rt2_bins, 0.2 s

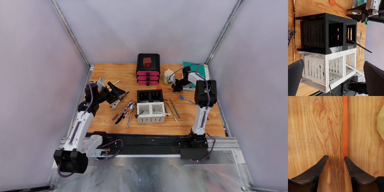R 433 -227 27, 15 59 -80, 99 -12 10, 20. L 259 175 235, 69 -59 -43, 0 -58 81, 84. Camera -183 6 943, 52 2 -86, 0 -100 -2

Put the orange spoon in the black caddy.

0 130 126 129 145 123 129 190 128 128 128 128 128 128 0
